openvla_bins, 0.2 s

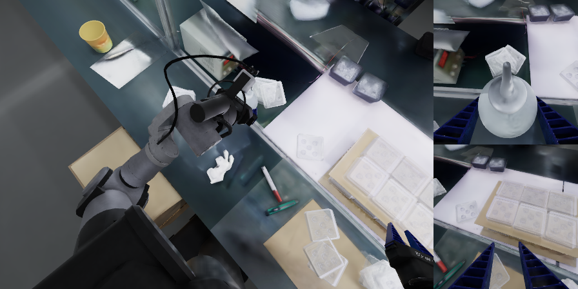R 457 213 469, 35 -51 78, 90 41 -13, 39. L 96 -139 612, 55 -38 75, 72 66 -20, 77. Camera 751, 0 -28 -96

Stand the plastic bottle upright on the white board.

128 128 128 128 128 128 99 151 121 131 128 128 128 147
